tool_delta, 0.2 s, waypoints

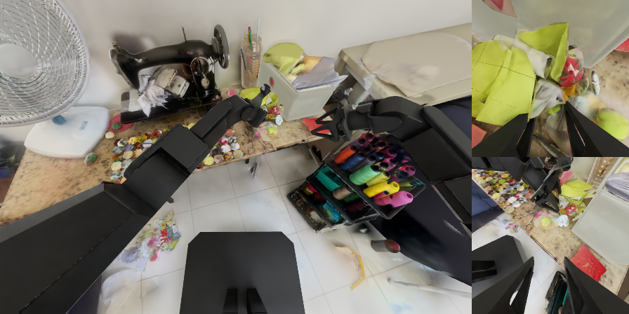R 260 396 340, -63 69 36, 49 0 87, 49. L 98 482 469, 54 70 46, 65 0 -76, 43. Base. Camera 500, 0 87 50, 100 0 0

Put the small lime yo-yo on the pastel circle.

R500500500500500500501 L500500500500500500467 B500500500
